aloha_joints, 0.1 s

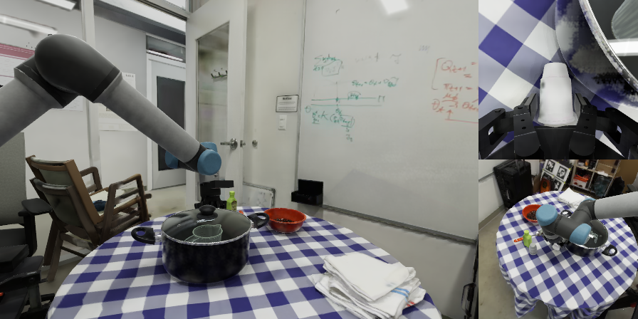R joints -170 -45 81 -121 -107 83, 671 182 30, -4 -31 -95, -95 -30 14, 47. Camera 348 -548 369, 50 86 -12, 87 -50 2
[-2.964, -0.782, 1.419, -2.110, -1.868, 1.441, 0.56]

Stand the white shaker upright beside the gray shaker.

[-2.965, -0.779, 1.420, -2.111, -1.868, 1.442, 0.56]
